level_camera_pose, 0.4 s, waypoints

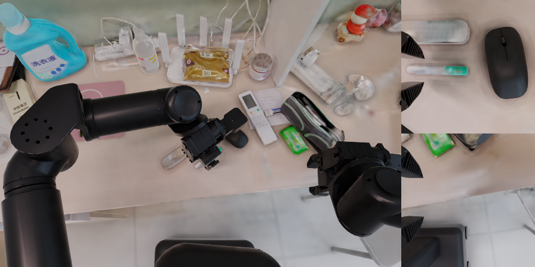R 302 737 118, 0 100 0, -6 0 -100, 53. L 2 799 185, 0 100 0, 61 1 -79, 32. Camera 849, -1 95 32, 100 1 0
R576684279500600500494500400053 L501700296500600500561501421032

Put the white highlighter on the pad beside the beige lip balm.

R576684279500600500494500400054 L504705299500600500561500420032
